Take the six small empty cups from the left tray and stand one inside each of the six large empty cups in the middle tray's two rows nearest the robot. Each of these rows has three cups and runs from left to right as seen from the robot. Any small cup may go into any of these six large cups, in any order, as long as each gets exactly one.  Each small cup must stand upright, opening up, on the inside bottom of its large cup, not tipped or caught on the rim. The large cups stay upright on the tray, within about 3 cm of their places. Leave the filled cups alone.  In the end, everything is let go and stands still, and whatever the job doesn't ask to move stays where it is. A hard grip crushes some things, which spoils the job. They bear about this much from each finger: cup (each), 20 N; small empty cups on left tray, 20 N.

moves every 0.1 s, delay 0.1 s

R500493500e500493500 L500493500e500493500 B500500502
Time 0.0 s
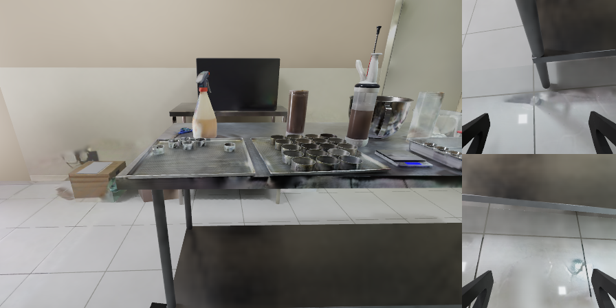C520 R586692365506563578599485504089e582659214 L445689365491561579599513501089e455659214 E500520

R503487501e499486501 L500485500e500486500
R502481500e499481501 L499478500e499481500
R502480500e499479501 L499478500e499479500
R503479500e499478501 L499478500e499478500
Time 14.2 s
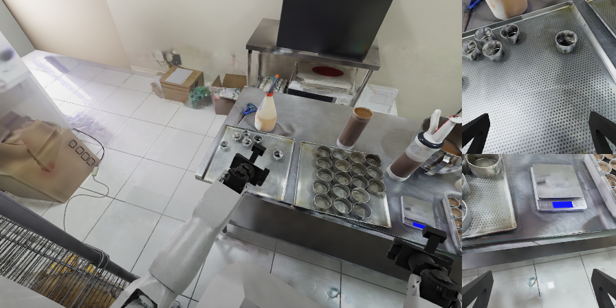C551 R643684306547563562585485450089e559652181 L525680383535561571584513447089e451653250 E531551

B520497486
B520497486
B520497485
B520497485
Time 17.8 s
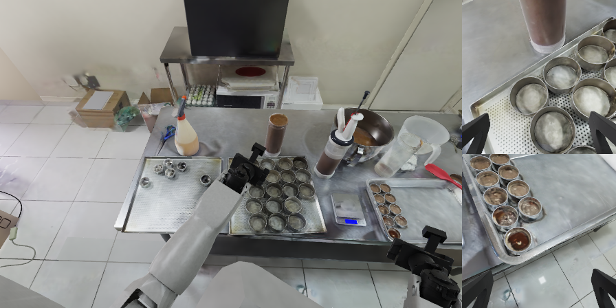C551 R643682304548563561585485449089e557651181 L526679382536561571583513446089e451651250 E531551

B520498485
B520498485
B515498490
B511498494
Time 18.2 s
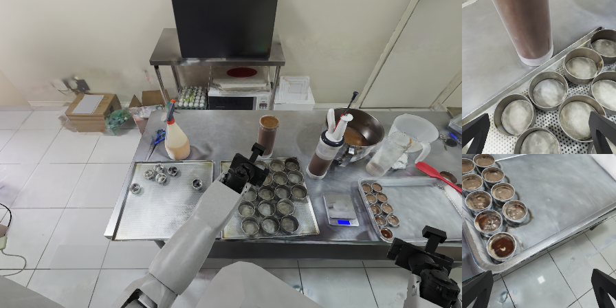C551 R641682305547563562585485450089e556651180 L523678382535561571584513447089e449651249 E531551

B506499498
hold
hold
hold
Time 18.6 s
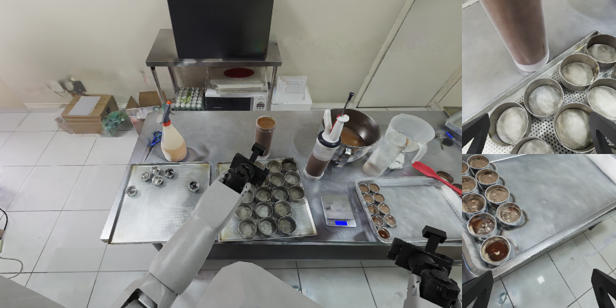C551 R640684303547563562586485450089e555652178 L521680380535561571584513447089e447653248 E531551

hold
L497499499500502501495
L494498498500504502495
L484497498500510506495
L477496497501514509495
L466498496501520513495
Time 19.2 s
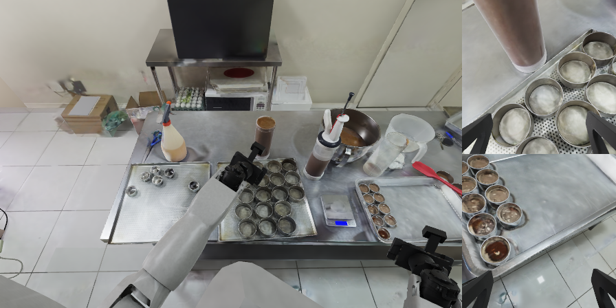C551 R640684303547563562586485450089e555652178 L519679379541562567576517437081e439651251 E531551

L459498495501524515495e418473533
L456496494501528517495e412463539
L454495492502532518495e407453545
L451495490502536520495e404442550
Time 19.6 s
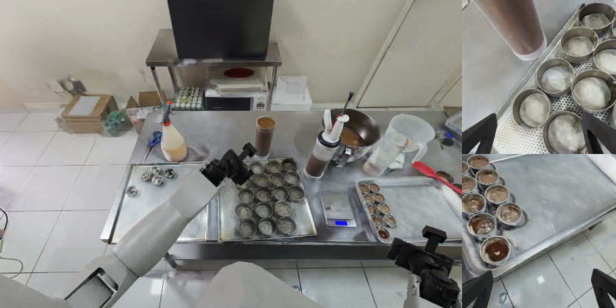C551 R640684303547563562586485450089e555652178 L510678378546567558559526423074e419645260 E531551

L446496489502539523495e403432554
L445497489501541524495e408427555
L450497490501536522495e422433549
L448498490501537522495e427429549
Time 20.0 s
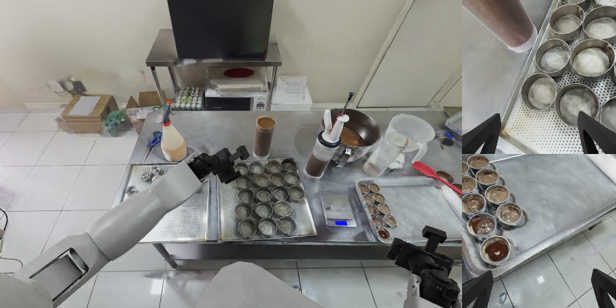C551 R640684303547563562586485450089e555652178 L502678376551572548535533413067e403635269 E531551

L454498491501531520495e440438541
L452499491501534521495e445434542
L451500491501536522500e450431544
L450501492501538523500e457431544
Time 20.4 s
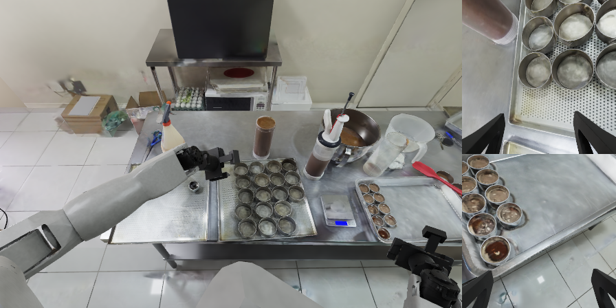C551 R640684303547563562586485450089e555652178 L493677374551579535505538408061e389621279 E531551

L450501493501539524500e464433543
L450502495501540524500e472438540
L452501499502539523500e480445537
L456500502502537522500e488456532
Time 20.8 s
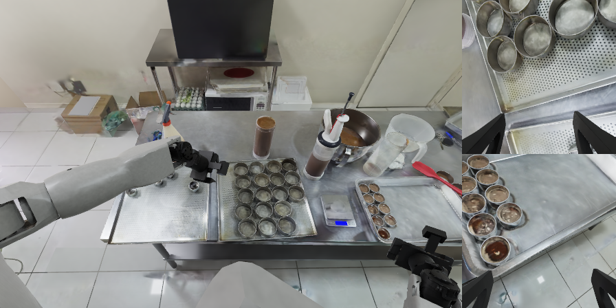C551 R640684303547563562586485450089e555652178 L481681369543589515458534416061e381606289 E531551

L462501504502532519500e495468525
L474500507503525514500
L483503504502523512500
L485508500501524513500
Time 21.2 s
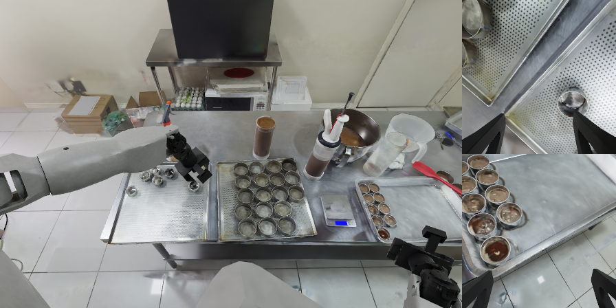C551 R640684303547563562586485450089e555652178 L468683369523597503421521443061e379597297 E531551

L488509501501524512500
L491508503501520510500
L495508502501518509500
L497507502501514507500
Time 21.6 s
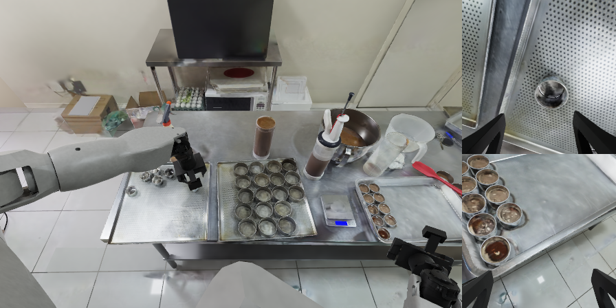C551 R640684303547563562586485450089e555652178 L463688368507600500405506470061e382598300 E531551

L499506502500511505500
L500503502500507503500
L501502502501505503500
L501500501500503502500
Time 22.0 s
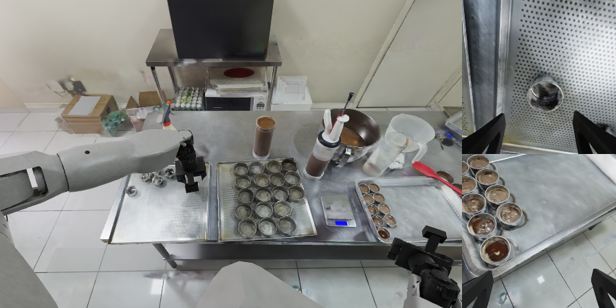C551 R640684303547563562586485450089e555652178 L463691369501600500402501482061e385600301 E531551

L501500500
hold
hold
hold
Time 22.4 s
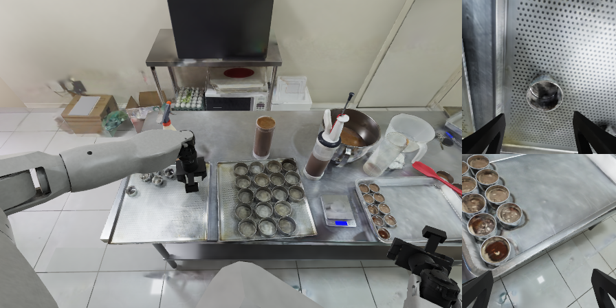C551 R640684303547563562586485450089e555652178 L463691369500600500401500483061e385599302 E531551

hold
Le498487508
Le497478515
L500494505e497473517
L498488513503499500500e498473517
L500491509e499473517
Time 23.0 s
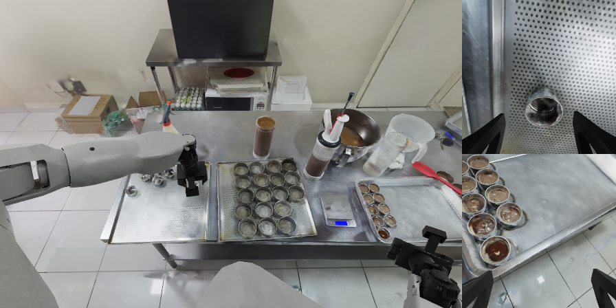C551 R640684303547563562586485450089e555652178 L463692368499600499401499484061e385595306 E531551

L499497501e499475516
L497499499e500475515
L497498501e501476514
L498496504e501476514
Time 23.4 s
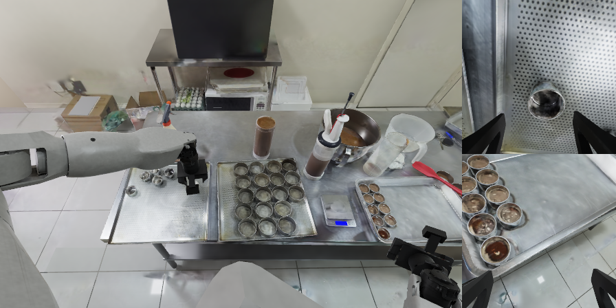C551 R640684303547563562586485450089e555652178 L463693367499600499401499484061e386588311 E531551

L497496503e502477513
L497497501e502478513
L496500499e502479512
L497500500e503481511
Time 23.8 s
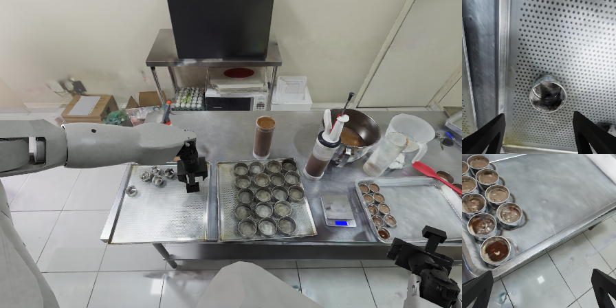C551 R640684303547563562586485450089e555652178 L463692368500600499401499483061e386583315 E531551

L499498501
L498498501
L496501497
L494505493
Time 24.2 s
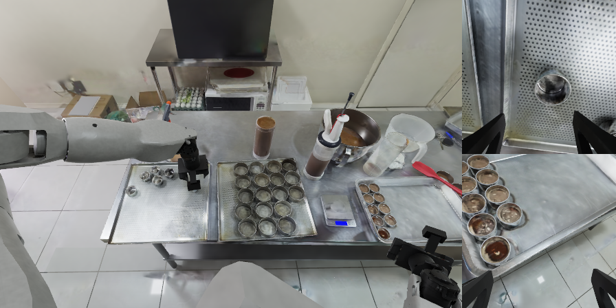C551 R640684303547563562586485450089e555652178 L464690370500600500401500483061e387580316 E531551

L497502496
hold
L501498501
hold
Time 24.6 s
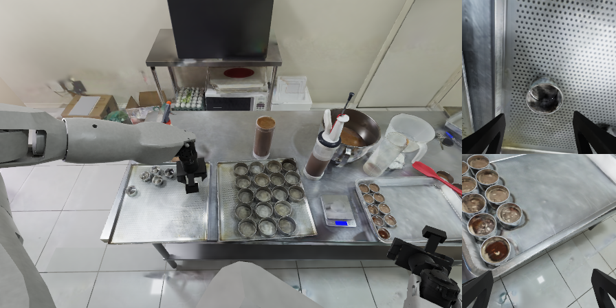C551 R640684303547563562586485450089e555652178 L463691369500600500401500483061e387579317 E531551

hold
L499500498
hold
hold
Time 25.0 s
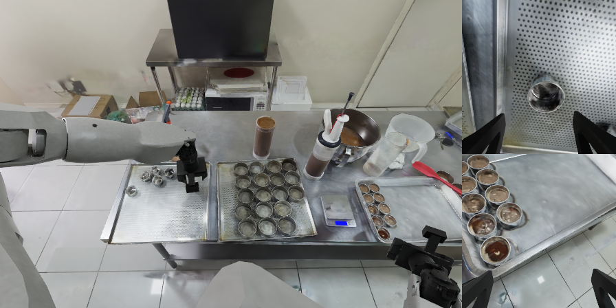C551 R640684303547563562586485450089e555652178 L463691369500600500401500483061e387579317 E531551

hold
L496500500
L493501500
L493509500
L494518499
L496522500
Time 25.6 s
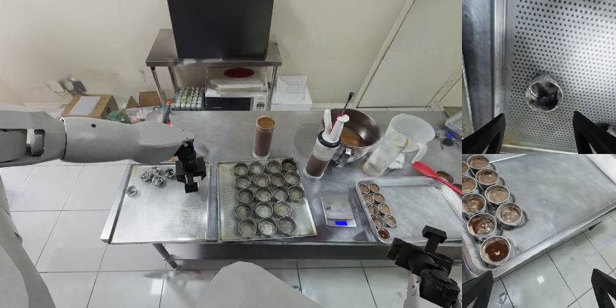C551 R640684303547563562586485450089e555652178 L461693370501600501402501482061e387580317 E531551

L500525496
L502518495499501500495
L502510496500501500495
L500503498500500500495
